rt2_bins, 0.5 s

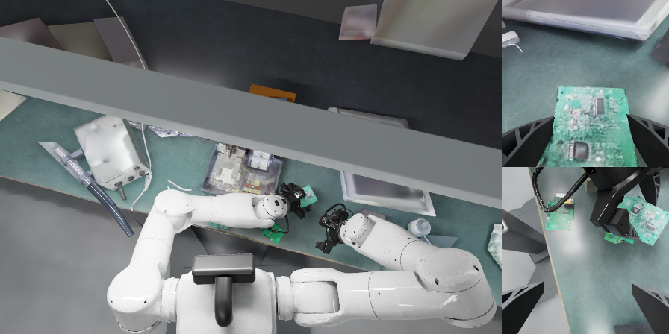R 191 -320 188, 17 26 -95, 84 -54 0, 89. L 340 -276 85, 34 -64 -69, -88 -48 1, 76. Camera 52 -47 1344, 31 -1 -95, -2 -100 1

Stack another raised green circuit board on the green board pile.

0 128 128 128 128 128 128 0 128 127 123 128 128 128 81
